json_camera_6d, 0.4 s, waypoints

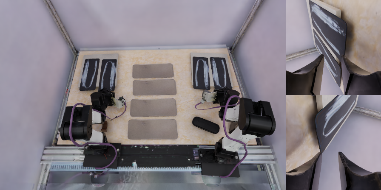R 494 -27 1052, 11 -55 83, -1 -84 -55, 29. L -229 -21 1078, 22 -55 81, 3 83 56, 29. Camera 984, -4 -49 -87
{"right": {"position": [0.494, -0.027, 1.052], "rotation": [-0.994, -0.049, 0.094, -0.011, -0.835, -0.550], "gripper": 0.029}, "left": {"position": [-0.229, -0.021, 1.078], "rotation": [0.975, 0.093, -0.201, 0.035, 0.831, 0.555], "gripper": 0.029}}

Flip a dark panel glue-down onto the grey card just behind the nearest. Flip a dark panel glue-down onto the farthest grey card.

{"right": {"position": [0.495, -0.013, 1.087], "rotation": [-0.994, -0.050, 0.092, -0.006, -0.849, -0.528], "gripper": 0.029}, "left": {"position": [-0.228, -0.006, 1.112], "rotation": [0.976, 0.076, -0.203, 0.043, 0.849, 0.526], "gripper": 0.029}}
